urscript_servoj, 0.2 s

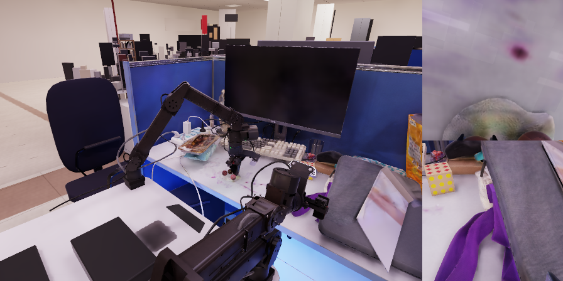R joints 1 5 4 -11 1 1, 244 -293 138, 96 3 -27, 3 -100 0, 88. L joints -33 124 95 -55 1 33, 342 48 21, 1 -10 -100, -94 -35 3, 17. Camera -362 -522 554, 64 66 -39, 72 -70 0
servoj([0.0230, 0.0874, 0.0620, -0.2002, 0.0256, 0.0183]) # right
rq_move(0) # right
servoj([-0.5775, 2.1606, 1.6506, -0.9602, 0.0117, 0.5820]) # left
rq_move(205) # left

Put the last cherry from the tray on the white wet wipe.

servoj([-0.5742, 2.1639, 1.6489, -0.9490, -0.0021, 0.5828]) # left
rq_move(211) # left
